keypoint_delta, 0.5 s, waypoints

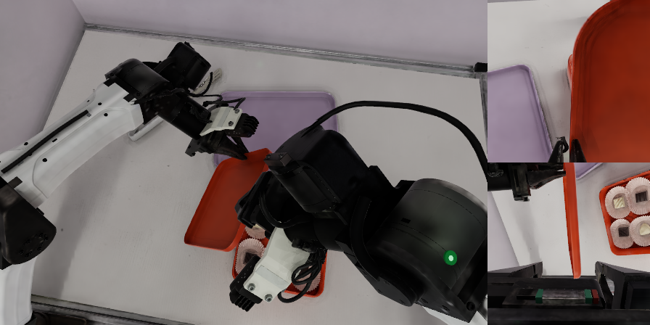R 17 451 98, -48 85 21, 75 52 -41, 60. L -13 586 248, 75 58 -33, -37 -4 -93, 2. Camera 758, -1 93 37, 100 1 0

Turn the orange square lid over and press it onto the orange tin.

R486514497492499485497500497 L502479501512485502509483493
